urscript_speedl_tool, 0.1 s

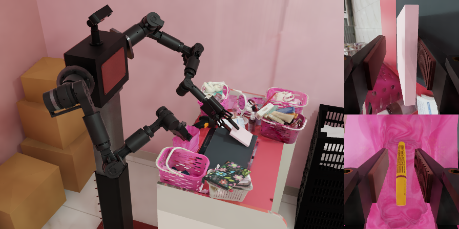R 79 1231 1562, 35 81 47, 81 0 -59, 31. L 339 1222 1640, 71 56 -43, -53 82 20, 35. Camera 1321, 0 56 83, 100 0 0

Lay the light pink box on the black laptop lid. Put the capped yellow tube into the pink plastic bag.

speedl(in_tool([0.013, -0.022, -0.139, 0.04, -0.54, 0.02]), a=5) # right
rq_move(159) # right
speedl(in_tool([0.018, 0.078, -0.021, -0.02, 0.01, 0.02]), a=5) # left
rq_move(146) # left
